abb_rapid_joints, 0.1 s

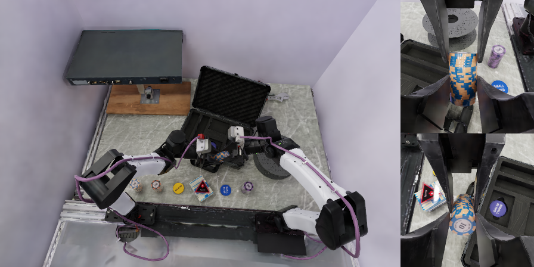R joints 24 77 52 -26 -58 -46, 227 -60 184, -4 91 -41, 100 5 0, 39. L joints -39 92 34 46 48 8, 225 -34 149, 4 -99 -13, -100 -4 1, 39. Camera -86 30 956, 46 1 -89, 6 -100 2
T_ROB_R: MoveAbsJ [24.0,77.4,52.0,-25.6,-58.1,-45.8], vmax, fine, tool0;
T_ROB_R: g_MoveTo 38.7;
T_ROB_L: MoveAbsJ [-38.8,91.8,33.6,46.3,48.4,8.4], vmax, fine, tool0;
T_ROB_L: g_MoveTo 39.5;

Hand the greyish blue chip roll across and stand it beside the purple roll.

T_ROB_R: MoveAbsJ [24.1,77.7,49.8,-23.5,-56.8,-45.1], vmax, fine, tool0;
T_ROB_R: g_MoveTo 25.4;
T_ROB_L: MoveAbsJ [-38.9,92.0,33.6,46.3,48.6,8.4], vmax, fine, tool0;
T_ROB_L: g_MoveTo 24.7;
